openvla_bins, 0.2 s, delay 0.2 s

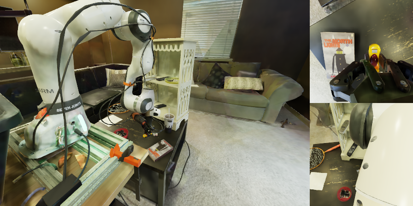R -57 228 902, -3 92 38, -64 -31 71, 27. Camera 674, 0 -91 -41

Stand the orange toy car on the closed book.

144 134 116 128 128 128 0
